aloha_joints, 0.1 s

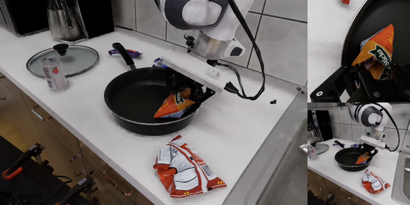R joints -21 20 -7 -120 20 129 -52, 494 -210 49, -4 26 -96, -13 96 27, 37. Camera 37 -425 423, 67 44 -60, 55 -83 0
[-0.365, 0.347, -0.121, -2.101, 0.346, 2.252, -0.901, 0.42]

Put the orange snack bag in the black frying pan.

[-0.369, 0.366, -0.116, -2.084, 0.354, 2.250, -0.928, 0.43]
